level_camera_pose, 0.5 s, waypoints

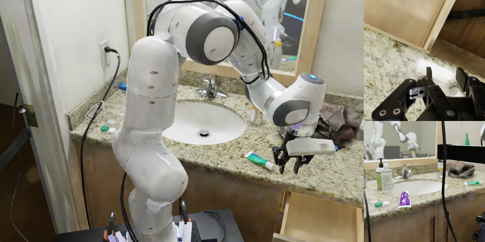R 349 793 938, -3 100 4, -100 -2 -5, 44. Camera 845, 0 54 84, 100 0 0
R587698484497600504400498495044

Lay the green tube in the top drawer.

R574695504500600500425500434044
